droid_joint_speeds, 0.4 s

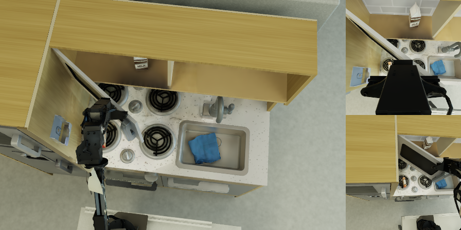R joints 11 -10 -24 -2 90 5, 302 43 434, 55 4 -84, 7 -100 -1, 0. Camera 53 -149 1249, 30 4 -95, 14 -99 0

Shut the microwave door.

[-0.25, 0.35, -0.25, 0.07, -0.31, -0.10, 1.00]
